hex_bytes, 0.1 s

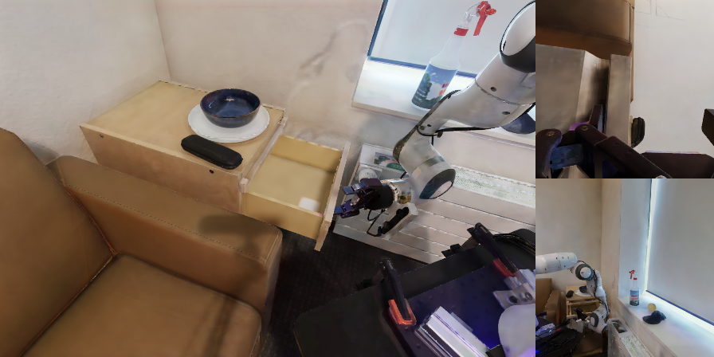R 212 514 451, -94 -15 -31, 17 -98 -6, 85. Camera 470, 4 70 72, 100 -6 0

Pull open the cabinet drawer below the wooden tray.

800800800800800800014
